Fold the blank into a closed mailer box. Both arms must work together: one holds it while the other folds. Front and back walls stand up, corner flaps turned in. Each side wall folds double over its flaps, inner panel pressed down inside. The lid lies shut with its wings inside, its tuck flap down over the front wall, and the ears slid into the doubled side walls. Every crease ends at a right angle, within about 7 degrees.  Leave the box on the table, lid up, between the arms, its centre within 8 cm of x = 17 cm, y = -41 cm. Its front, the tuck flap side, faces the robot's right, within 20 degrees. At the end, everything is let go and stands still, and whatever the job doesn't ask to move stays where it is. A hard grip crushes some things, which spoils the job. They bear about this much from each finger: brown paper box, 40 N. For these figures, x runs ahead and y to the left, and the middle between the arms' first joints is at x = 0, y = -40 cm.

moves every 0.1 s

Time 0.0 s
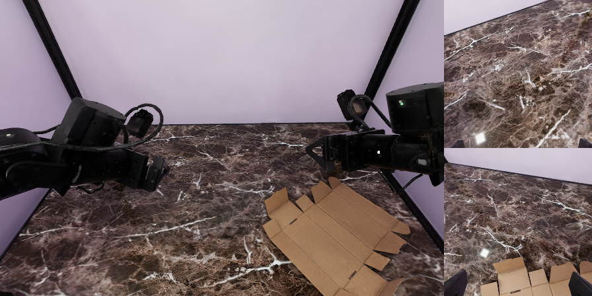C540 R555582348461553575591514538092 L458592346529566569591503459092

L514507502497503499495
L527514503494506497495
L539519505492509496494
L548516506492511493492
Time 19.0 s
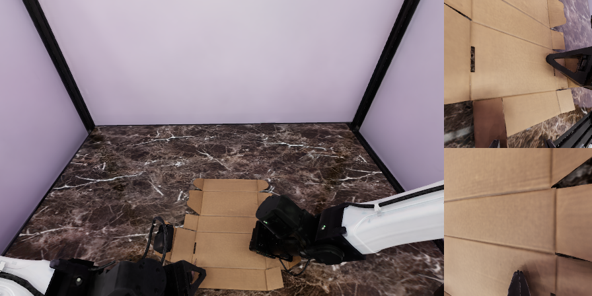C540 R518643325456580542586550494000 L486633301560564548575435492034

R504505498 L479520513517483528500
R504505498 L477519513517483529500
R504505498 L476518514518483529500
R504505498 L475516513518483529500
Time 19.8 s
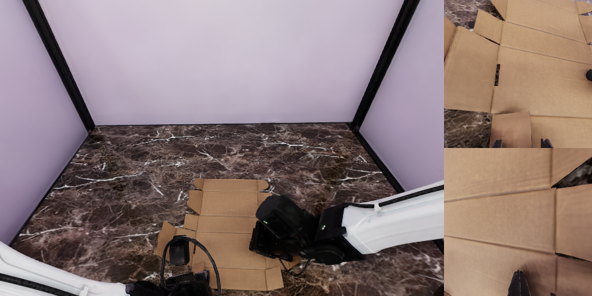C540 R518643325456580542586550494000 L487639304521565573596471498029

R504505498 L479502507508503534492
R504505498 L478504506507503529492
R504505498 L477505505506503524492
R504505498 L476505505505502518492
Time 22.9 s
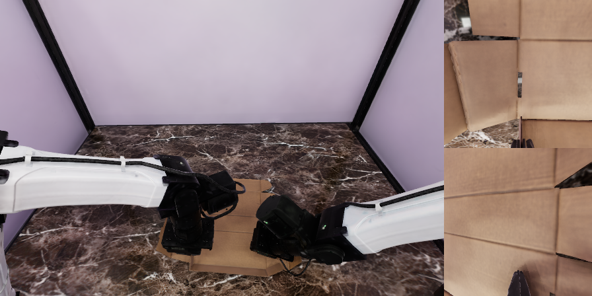C540 R519643325458580542587549494000 L481635314499600498600501494002

R501505497 L502512496470498501500
R501505497 L503512495470499501500
R501505497 L503513494470499501500
R501505497 L503513494470498501500
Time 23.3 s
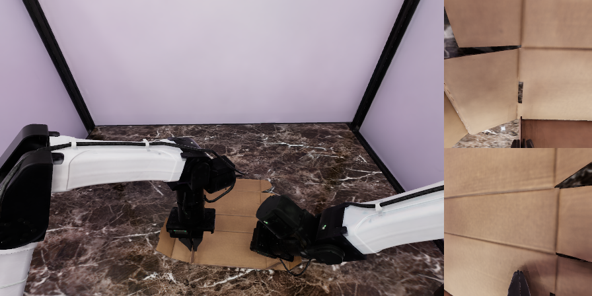C540 R519643325458580542587549494000 L481636316497596472600501495002

R501505497 L503511491478499501500
R501505497 L503510489485499500500
R501505497 L502509489492499500500
R501505497 L503508489495500501500
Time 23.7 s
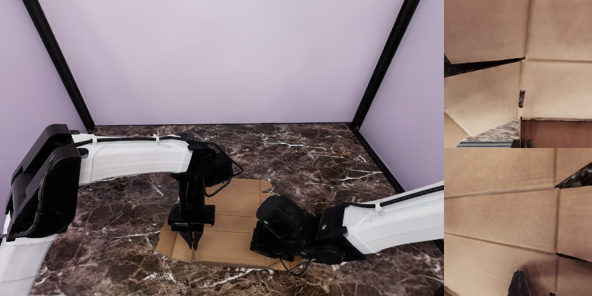C540 R519643325458580542587549494000 L481636317498592461600501497002

R501505497 L503508489495500501500
R501505497 L503509489495500501500
R501505497 L503509489495500500500
R501505497 L503509489495500500500
R501505497 L503509489495500500500
R501505497 L503509489495499501500
R501505497 L503509489495499501500
R501505497 L503509489495499501500
R501505497 L503509489495499500500
R501505497 L502504495498500500514
R501505497 L500500500500500500507
R501505497 L499500496505501500500
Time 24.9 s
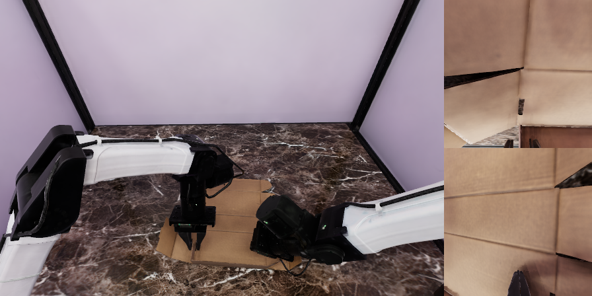C540 R519643325458580542587549494000 L481638318497592461600502496009

R501505497 L499495491510501499500
R501505498 L500493486514502498500
R501505497 L503486485516501496500
R501505498 L506482489515500494500
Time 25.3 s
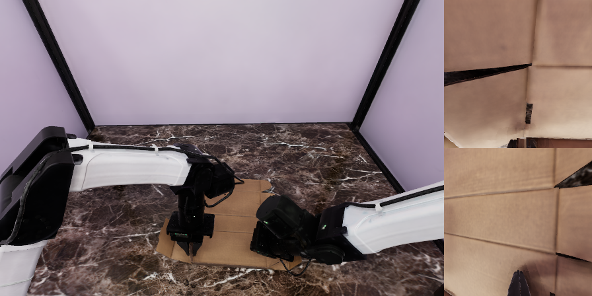C540 R519643325458580542587549494000 L480640315494596472600504492007

R501504498 L505485492509499495500
R501505498 L504488496505498496500
R501505498 L503489498503497497500
R501505497 L502489496501498498500
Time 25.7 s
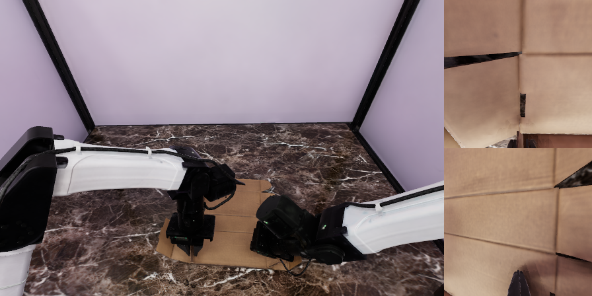C540 R519643325458580542587549494000 L481640315496597478600502492007

R501505498 L501489494500498498500
R501505498 L501488493500498498495
R501505498 L501489493500498497495
R501505498 L501490494
